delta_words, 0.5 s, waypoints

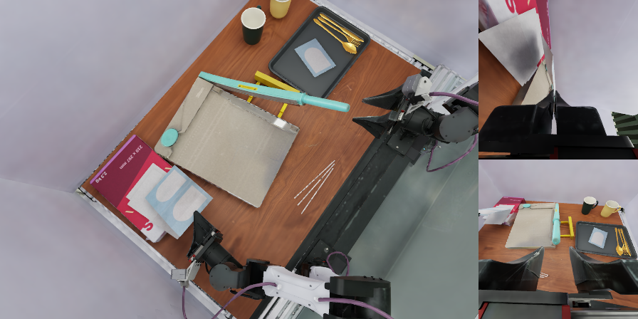R 317 667 285, -86 21 47, 48 1 88, 56. L -119 790 15, -75 22 63, -18 -98 13, 1. Camera 954, 0 97 22, 100 0 0

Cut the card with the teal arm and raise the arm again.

R right 0 tipaway 0 close 1 L right 5 up 3 cw 1 close 1
